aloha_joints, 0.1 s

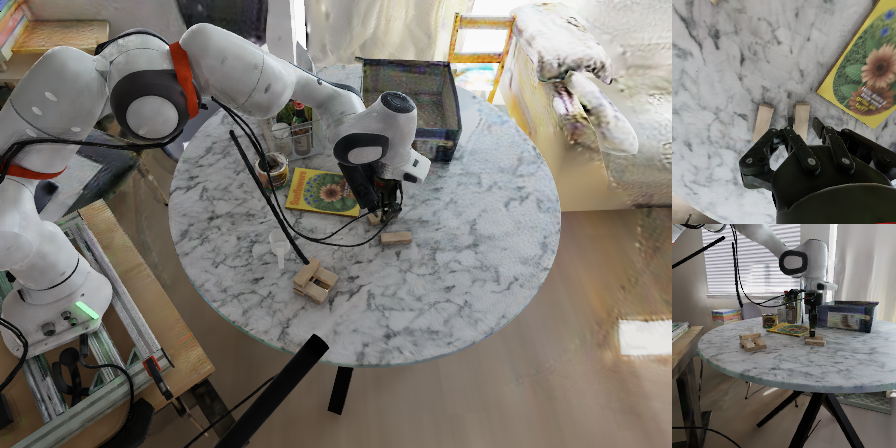R joints -13 48 -9 -84 9 132 -8, 671 -239 28, -2 1 -100, 30 95 0, 41. Camera 131 -729 942, 38 47 -80, 78 -63 0
[-0.222, 0.835, -0.150, -1.468, 0.158, 2.299, -0.131, 0.47]

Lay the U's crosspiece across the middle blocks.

[-0.227, 0.856, -0.145, -1.460, 0.167, 2.331, -0.130, 0.47]
